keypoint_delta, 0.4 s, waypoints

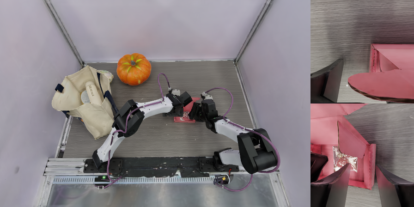R 215 927 455, -21 70 68, 95 30 -1, 46. L 85 942 469, -1 89 46, 100 2 -1, 66. Camera 962, -2 87 50, 100 2 0

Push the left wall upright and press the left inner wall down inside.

R500499500496498501505500501 L499506500505500499496500501
